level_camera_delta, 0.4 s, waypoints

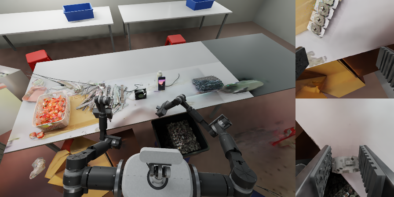R 112 1103 724, -46 86 21, 44 1 90, 29. L -347 1077 623, 1 100 -2, 100 -1 -6, 80. Camera 1163, 1 78 63, 100 -2 0

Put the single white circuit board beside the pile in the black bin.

R665517455498524493494 L500500500
